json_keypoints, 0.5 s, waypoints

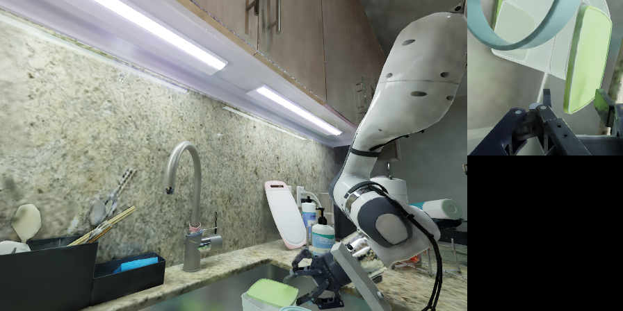R 651 -53 -20, 77 26 -58, 54 20 81, 50. Camera 409 455 230, 67 -72 18, -74 -67 4
{"arm": {"points": [558.3, -84.4, 49.6, 631.8, -60.4, -48.5, 669.9, -46.2, 8.3]}}

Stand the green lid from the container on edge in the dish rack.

{"arm": {"points": [560.9, -83.8, 49.0, 632.7, -59.5, -50.4, 672.4, -46.7, 6.2]}}
